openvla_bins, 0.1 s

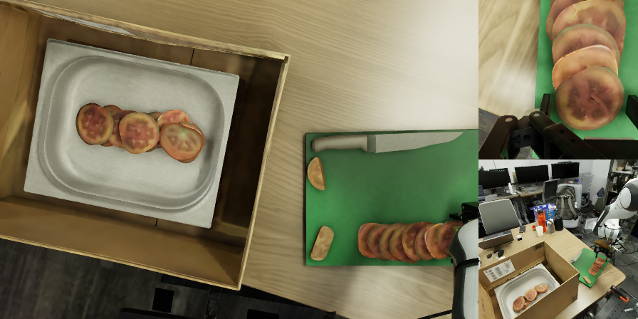R 387 140 1231, -26 -8 96, -6 -99 -10, 75. Camera 1256, -6 12 -99

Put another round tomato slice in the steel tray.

128 128 128 128 128 128 229
